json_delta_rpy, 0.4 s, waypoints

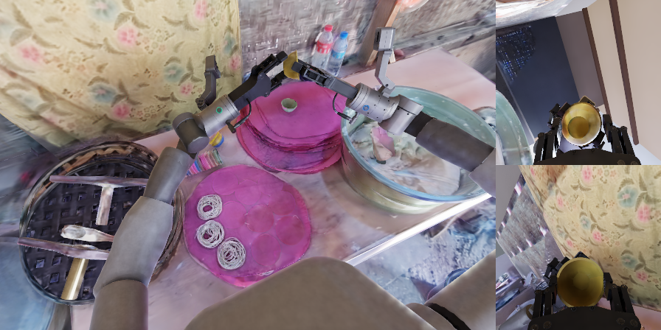R 514 -264 373, 66 70 27, 73 -51 -46, 57. L 531 -234 368, 11 -92 37, -20 34 92, 55. Camera 105 32 711, 51 -22 -83, -39 -92 0

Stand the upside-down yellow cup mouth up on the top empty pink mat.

{"right": {"position": {"x": -5.5, "y": -10.0, "z": 3.3}, "rotation": {"roll": 0.0, "pitch": -0.1, "yaw": 0.2}, "grip": 0.69}, "left": {"position": {"x": 3.5, "y": 8.7, "z": -2.2}, "rotation": {"roll": 0.0, "pitch": 0.0, "yaw": -0.2}, "grip": 0.80}}
